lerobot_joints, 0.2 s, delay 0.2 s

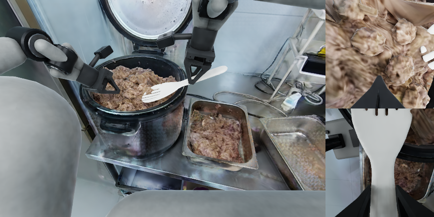R joints -87 35 -64 -110 23 74 -72, 449 -24 368, -4 11 -99, 99 -16 -6, 32. L joints -34 80 -25 -120 83 54 -21, 487 215 288, 30 -58 -76, -55 -76 35, 0. Torso joints 706. Base. Camera 64 58 632, 70 0 -71, 0 -100 0
{"right_j1.pos": -86.7, "right_j2.pos": 34.6, "right_j3.pos": -63.9, "right_j4.pos": -110.0, "right_j5.pos": 23.1, "right_j6.pos": 74.4, "right_j7.pos": -71.7, "right_grip.pos": 36, "left_j1.pos": -34.2, "left_j2.pos": 79.8, "left_j3.pos": -24.7, "left_j4.pos": -120.0, "left_j5.pos": 83.0, "left_j6.pos": 54.0, "left_j7.pos": -21.5, "left_grip.pos": 0, "t1.pos": 706.1, "forward.pos": 0.0, "left.pos": 0.0, "turn_left.pos": 0.0}

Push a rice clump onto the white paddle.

{"right_j1.pos": -86.5, "right_j2.pos": 33.0, "right_j3.pos": -65.2, "right_j4.pos": -108.4, "right_j5.pos": 24.6, "right_j6.pos": 74.7, "right_j7.pos": -68.9, "right_grip.pos": 0, "left_j1.pos": -33.6, "left_j2.pos": 78.5, "left_j3.pos": -25.5, "left_j4.pos": -119.9, "left_j5.pos": 81.8, "left_j6.pos": 54.2, "left_j7.pos": -19.8, "left_grip.pos": 0, "t1.pos": 706.1, "forward.pos": 0.0, "left.pos": 0.0, "turn_left.pos": 0.0}
